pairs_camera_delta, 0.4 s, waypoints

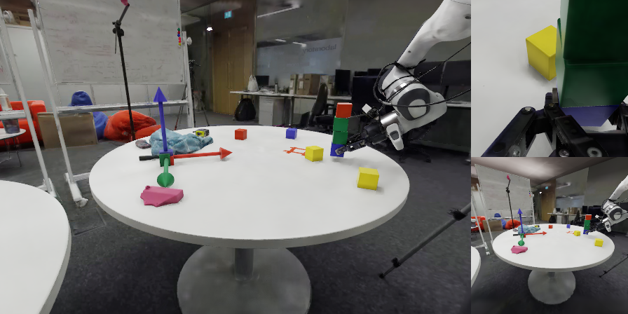R 407 -29 915, -76 43 48, 38 -30 87, 50. Camera 308, 0 -95 -32

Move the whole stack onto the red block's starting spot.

position x=-28 y=-6 z=-75 rotation rx=+0.0 ry=-7.5 rz=-1.9 grip=-40
